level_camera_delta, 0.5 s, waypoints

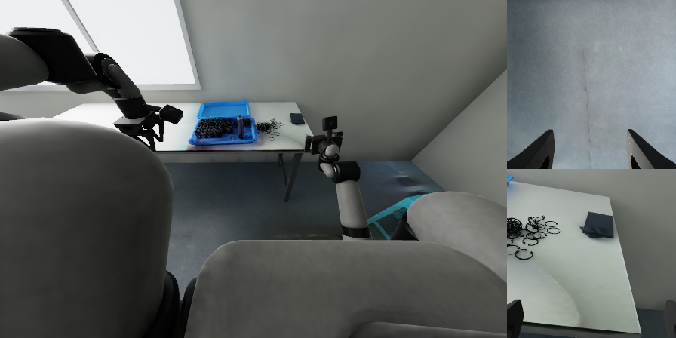R 271 329 527, 1 11 99, 99 -16 1, 89. L -297 247 358, 0 100 2, -3 2 -100, 45. Base. Camera 477, 0 71 71, 100 1 0

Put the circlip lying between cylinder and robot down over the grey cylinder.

R500500500500500500500 L500500500500500500501 B521486500
